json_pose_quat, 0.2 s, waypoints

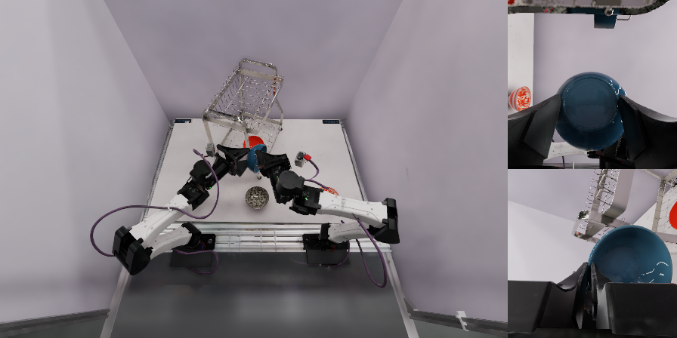R 230 -4 398, 98 22 3, 11 -34 -94, 5. L 259 49 338, 76 -65 0, 3 4 100, 75. Camera -191 9 982, 52 1 -86, 0 -100 -2
{"right": {"position": [0.230, -0.004, 0.398], "rotation": [0.471, -0.611, 0.331, -0.543], "gripper": 0.005}, "left": {"position": [0.259, 0.049, 0.338], "rotation": [0.651, 0.635, 0.310, 0.278], "gripper": 0.075}}

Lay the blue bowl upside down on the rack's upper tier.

{"right": {"rotation": [0.470, -0.611, 0.331, -0.544], "gripper": 0.000}, "left": {"position": [0.258, 0.049, 0.339], "rotation": [0.653, 0.635, 0.306, 0.279], "gripper": 0.065}}
